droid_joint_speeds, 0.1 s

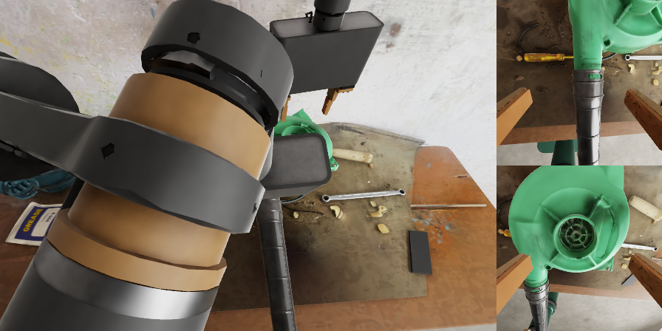R joints 51 99 147 54 131 -77 -141, 596 -101 248, 0 -1 -100, 21 -98 1, 72. L joints -45 108 -13 -94 -85 100 -115, 447 -11 229, 36 -8 -93, 6 -99 11, 72. Base. Head 0 55. Camera 273 1 541, 57 0 -82, 0 -100 0

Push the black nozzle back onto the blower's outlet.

[0.00, 0.00, 0.00, 0.00, 0.00, 0.00, 0.00, 0.00, 0.00, 0.00, 0.00, 0.00, 0.00, 0.00, 0.00, 0.01, 0.000, 0.000, 0.00, 0.00, 0.00]
